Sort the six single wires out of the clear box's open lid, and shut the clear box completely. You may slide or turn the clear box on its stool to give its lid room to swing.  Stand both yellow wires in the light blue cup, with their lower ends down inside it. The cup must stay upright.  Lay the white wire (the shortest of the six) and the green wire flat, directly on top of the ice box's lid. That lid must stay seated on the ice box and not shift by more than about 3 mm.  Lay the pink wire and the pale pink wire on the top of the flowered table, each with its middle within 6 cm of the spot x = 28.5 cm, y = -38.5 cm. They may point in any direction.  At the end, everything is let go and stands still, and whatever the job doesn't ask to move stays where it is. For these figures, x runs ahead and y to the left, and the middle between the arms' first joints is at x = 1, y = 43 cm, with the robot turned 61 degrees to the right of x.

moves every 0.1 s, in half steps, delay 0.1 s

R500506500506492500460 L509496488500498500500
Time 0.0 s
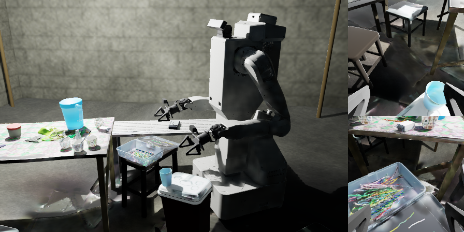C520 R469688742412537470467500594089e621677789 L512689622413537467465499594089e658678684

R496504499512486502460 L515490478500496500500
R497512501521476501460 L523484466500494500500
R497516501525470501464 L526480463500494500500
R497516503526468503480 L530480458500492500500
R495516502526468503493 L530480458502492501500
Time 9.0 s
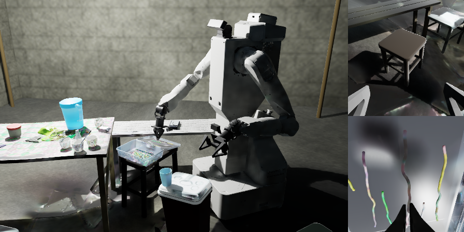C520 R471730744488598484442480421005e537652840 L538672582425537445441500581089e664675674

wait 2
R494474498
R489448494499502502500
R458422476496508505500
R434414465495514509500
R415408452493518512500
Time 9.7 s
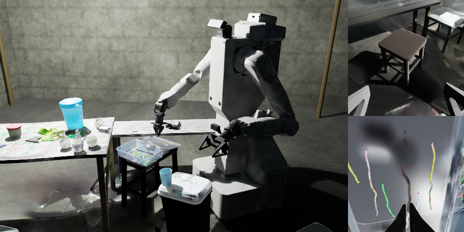C520 R468722743488598485438481424005e535651839 L538672582425537445441500581089e664675674

R415412447492518510500
R417418446493518508500
R415418447494518511500
R424432453494516511500
R431444456495512509500
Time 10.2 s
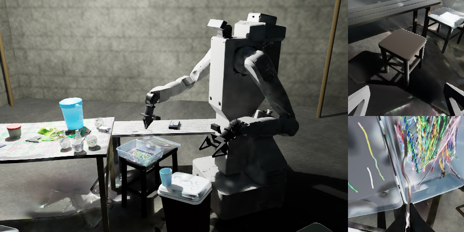C520 R451704733480597484429474434005e526654830 L538672582425537445441500581089e664675674

R435456461495512507500
R458470474496508505500
R457474472496508505500
R445476471498510506500
R433474463498512506500
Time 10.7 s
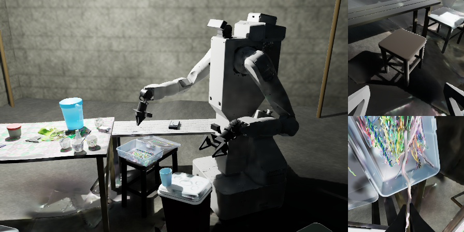C520 R437695725473595483424468443005e518655819 L538672582425537445441500581089e664675674

R452470468495508507500
R454476468495508507500
R444484467498510506500
R432488460498512506500
R454480464496506505500
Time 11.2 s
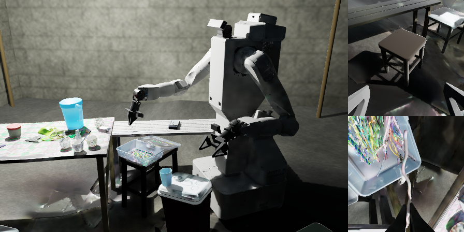C520 R424693719469594485420466451005e512656808 L538672582425537445441500581089e664675674

R451480465495506507500
R440490467495510507500
R426492462495512507500
R455486466496506505500
R455484466498506506500
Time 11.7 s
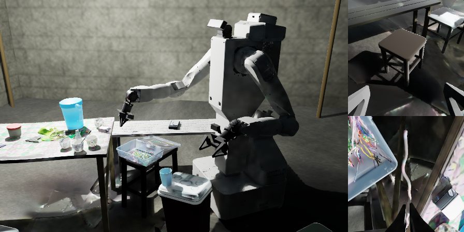C520 R412692712465592485418462458005e507656797 L538672582425537445441500581089e664675674

R443488464498510506500
R428490459497514508500
R455486465496506505500
R457486465496506505500
R442490466498510506500
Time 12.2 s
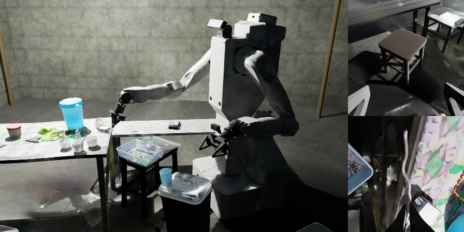C520 R400690704460590485416457466005e501654783 L538672582425537445441500581089e664675674

R429492461498512506500
R456482463496506505500
R456482463496506505500
R443492464497508508500
R438500467498512506500
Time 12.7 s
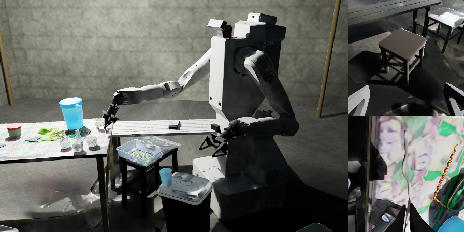C520 R387690697456589487415454474005e497650771 L538672582425537445441500581089e664675674

R457488467499506504500
R475498474499502504500
R482512485
R486528497
R492528497500502500500
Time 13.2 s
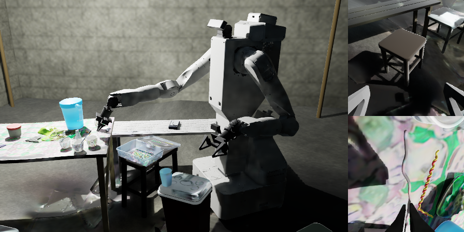C520 R379692692453587488415451479005e494645760 L538672582425537445441500581089e664675674

R493518495
R495512492
R493508491
R494510493
R493510495
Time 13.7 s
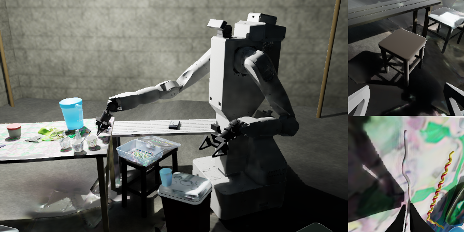C520 R378698692453588489415452479005e495646757 L538672582425537445441500581089e664675674

R491506495
R493502495
R497500497
R497494497
R497496497
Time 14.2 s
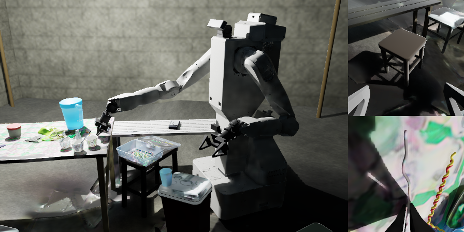C520 R377700691453587489415451480005e495645756 L538672582425537445441500581089e664675674

R497496497
R499496497
R499498497
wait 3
R500498500499502502514
R500500500499502502514
R502502501500500500510
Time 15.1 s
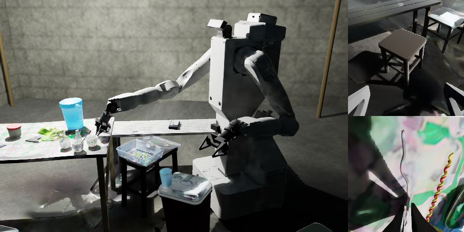C520 R377699691452587488416450479012e495645756 L538672582425537445441500581089e664675674

hold
hold
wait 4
R513478505
R524452509
R536454524502496501500
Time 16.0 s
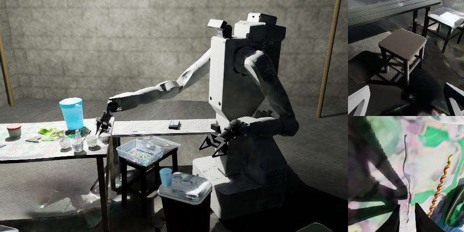C520 R378698690453587488415452480017e495646756 L538672582425537445441500581089e664675674

R547470541503492499500
R555488548503492499500
R560504552503492497500
R564510547503490497500
R562508546503490497500
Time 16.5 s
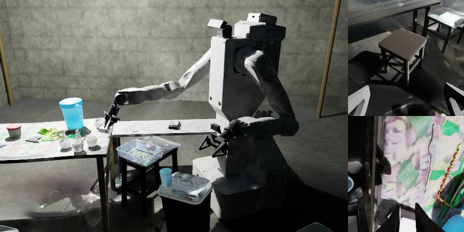C520 R391690697456589486415454474017e498652773 L538672582425537445441500581089e664675674

R536504528503494499500
R536502530502494501500
R550500531503492499500
R563496538503490499500
R537506533503494499500
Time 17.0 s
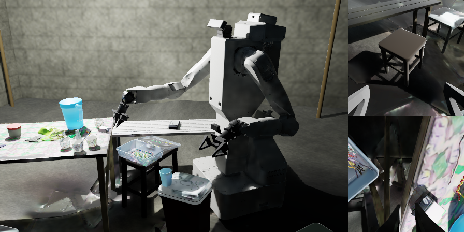C520 R406690705460590484416457466017e505656789 L538672582425537445441500581089e664675674

R537508533503494499500
R550502533501492498500
R562496535501488498500
R536504535503494499500
R537506533503494497500
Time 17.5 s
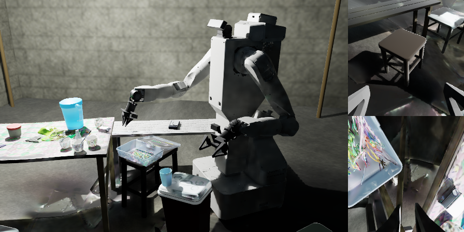C520 R418691712463591483418459460017e510658801 L538672582425537445441500581089e664675674

R548500532501492498500
R561496537501490498500
R539506533503494499500
R540510532503494497500
R548508531503490499500
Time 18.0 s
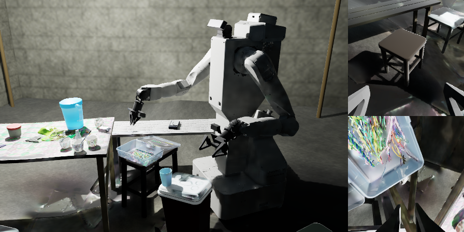C520 R430693721468593484419464454017e516657813 L538672582425537445441500581089e664675674

R561506537503488497500
R540510532503494497500
R536516528501494498500
R545518529501492498500
R559522537503488497500
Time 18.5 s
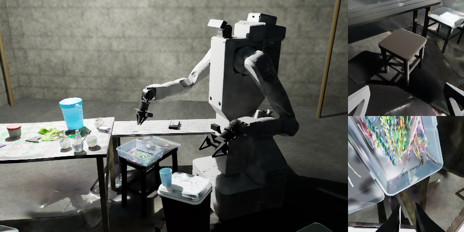C520 R442695728472594483421467448017e522656823 L538672582425537445441500581089e664675674

R538520529503492499500
R535524526501494498500
R542528526501492498500
R552532532501488498500
R537526526503492499500
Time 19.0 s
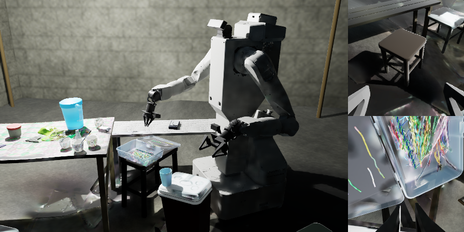C520 R453701735476596482424470442017e529654832 L538672582425537445441500581089e664675674

R535532526503494497500
R539538523501492498500
R545542527501488498500
R535534526503494497500
R533534521503494497500
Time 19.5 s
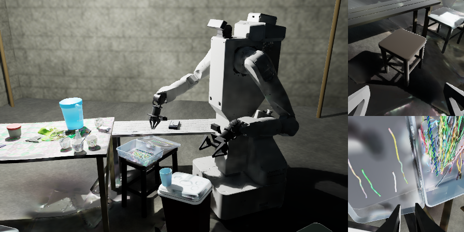C520 R464710741480597483428474436017e536651840 L538672582425537445441500581089e664675674

R535540519501492498500
R544546527501488498500
R536536524501492496500
R535536521501494496500
R537540522501492498500
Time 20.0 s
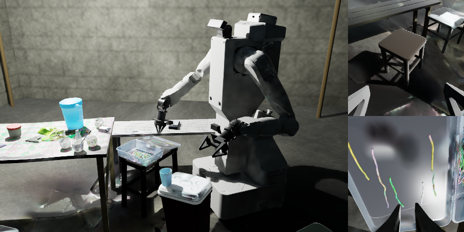C520 R473719747485598484431478431017e541649845 L538672582425537445441500581089e664675674

R540544525501490498500
R532534524503494497500
R519534511
R506532502499496502500
R503532499
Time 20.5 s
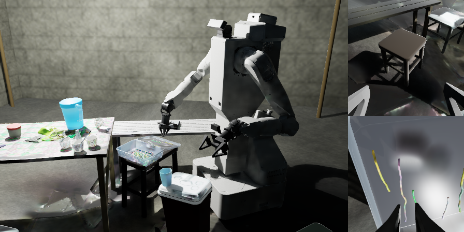C520 R480728751488598484434480427017e545648848 L538672582425537445441500581089e664675674

R503526497
R503522497
R501518496500498500500
R501516498
R501514498
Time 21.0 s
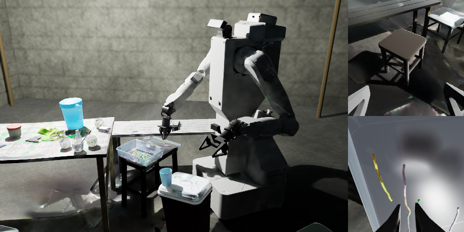C520 R481733752489598484435481426017e546650847 L538672582425537445441500581089e664675674

R499512497
R497512497
R501508496
R499504496
R497500497
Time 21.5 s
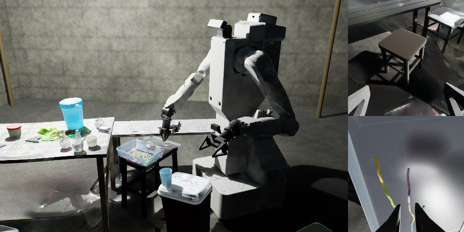C520 R482736752489598485435481426017e546650846 L538672582425537445441500581089e664675674

R496498494
R498500495
R498500495
hold
hold
hold
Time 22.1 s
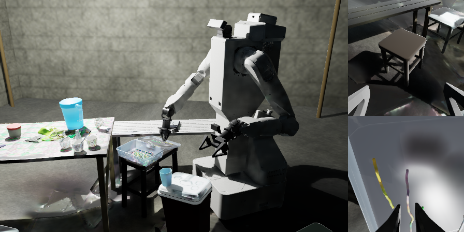C520 R482736751488598484435480426017e546651846 L538672582425537445441500581089e664675674

R501504498
R504508495
R506508496
R504510495
R501512498
R501514498
R499512497
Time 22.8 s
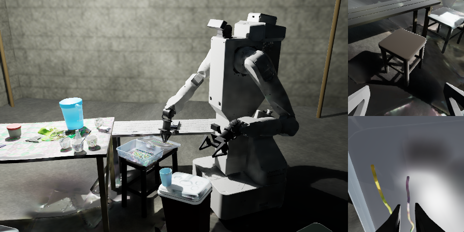C520 R483739750488598484436480426017e547652845 L538672582425537445441500581089e664675674

R497512497
R497512497
R497514497
R500500500
R500500500
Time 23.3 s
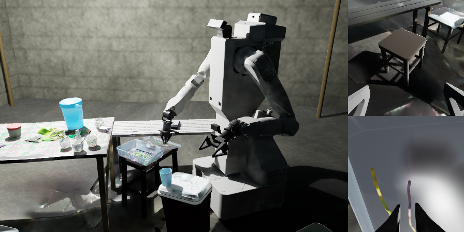C520 R483741750489598485436481426018e547653844 L538672582425537445441500581089e664675674

R500500500
hold
R498498499500500500487
R496498499500500500487
R495498496497500501495
R495498492
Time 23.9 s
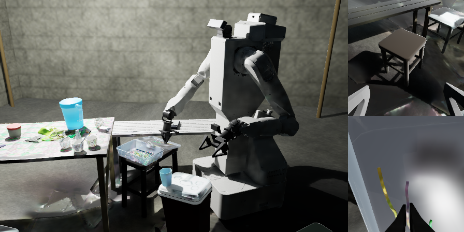C520 R484741751490599486435483425005e547653844 L538672582425537445441500581089e664675674

R494498493
R492498493
R492498493
R492498493
R494498493
R494498493
R493482495
R496468499
R499460502497500503507
R500458506
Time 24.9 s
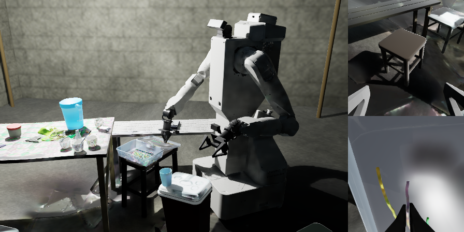C520 R484739751490598485436482425005e547652845 L538672582425537445441500581089e664675674

R503478510
R504494508
R503500503
hold
hold
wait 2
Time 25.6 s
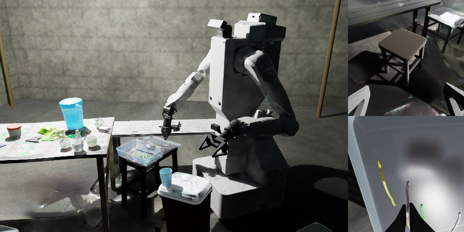C520 R483733751488598484437480425005e546649848 L538672582425537445441500581089e664675674

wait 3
R495474496500502500500
R489448494
R464424472498506506500
R440416459497512509500
R421410441494514511500
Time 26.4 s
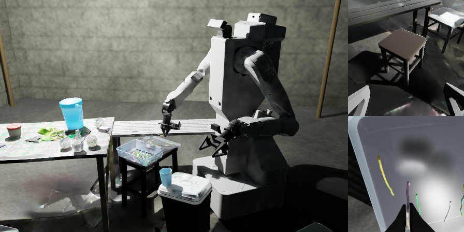C520 R481725750488598486433481428005e544649847 L538672582425537445441500581089e664675674

R420410434492512510500
R422414435492512510500
R423416438494514511500
R419420436494514511500
R413424434494514511500
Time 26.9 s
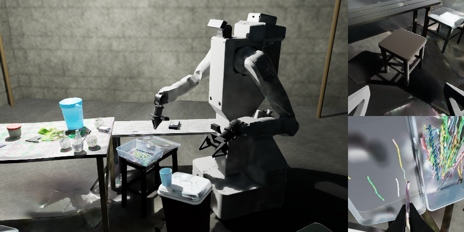C520 R464706736480597484426474437005e535654836 L538672582425537445441500581089e664675674

R421440441494512511500
R429452444495510509500
R439464450495508507500
R463478467497506503500
R462480465497506503500
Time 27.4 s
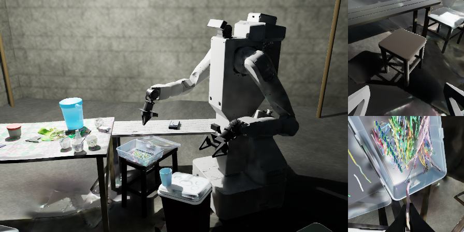C520 R447694724473594482422467446004e524658822 L538672582425537445441500581089e664675674

R447482464498508506500
R435478451497508508500
R457478461498504506500
R456484463498506506500
R446490461498508506500
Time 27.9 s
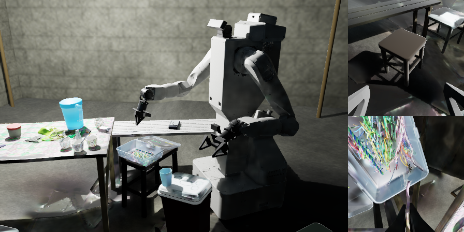C520 R438691717469594482420465451004e518659812 L538672582425537445441500581089e664675674

R437494451496510505500e462494441
R458486459496504505500e471492462
R454482464498504506500
R444488460497508508500
R432490452497510508500
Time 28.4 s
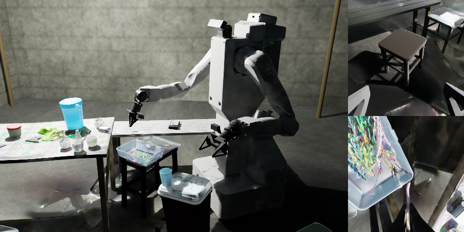C520 R426691708466592484418462457004e512659801 L538672582425537445441500581089e664675674

R459488460496504505500
R459488460496504505500
R447490459498508506500
R432492452498510506500
R458484459496504505500
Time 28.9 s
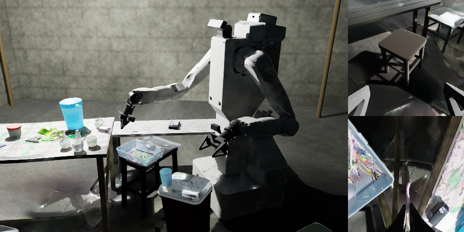C520 R413692700462591485416459464004e507658788 L538672582425537445441500581089e664675674

R459484460498504506500
R447490459498506506500
R434494452498510506500
R459484460498504506500
R460482458498504506500
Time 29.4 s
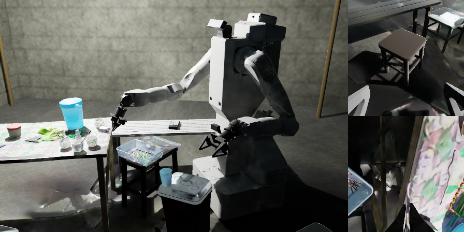C520 R402691691458590485416456470004e502655774 L538672582425537445441500581089e664675674

R447492457498506506500
R439498458498508506500
R461490460498504506500
R478502473
R487518484
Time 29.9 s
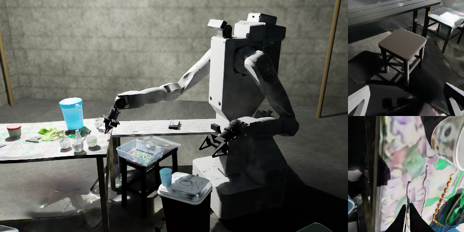C520 R392691682454588486416452475004e499651762 L538672582425537445441500581089e664675674

R487530495499502502500
R491524495
R494518493
R496516492
R496514492
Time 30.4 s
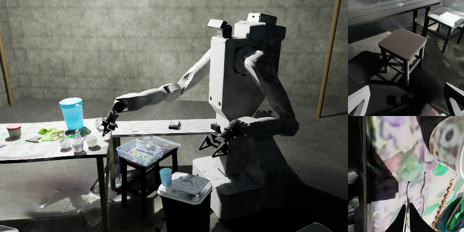C520 R390696681453587487416451476004e499651758 L538672582425537445441500581089e664675674

R496512494
R494510493
R494508493
R496502494
R498500495
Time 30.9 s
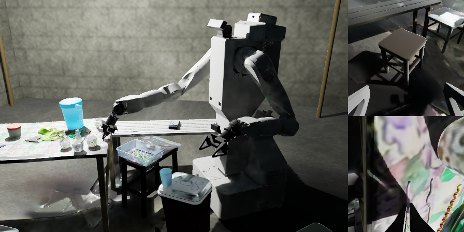C520 R389699680453587487416451476004e499651756 L538672582425537445441500581089e664675674

hold
hold
R497498497
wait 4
R500500500500502500515
R500500500500502500515
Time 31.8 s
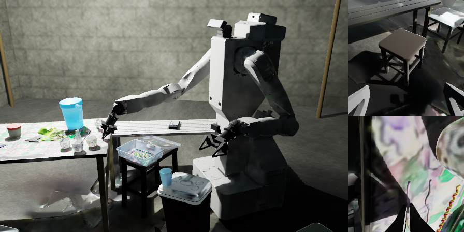C520 R388699680452587486417450476006e499651756 L538672582425537445441500581089e664675674

R502502501500500500510
hold
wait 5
R514478507
R526454512
R534454529502494501500
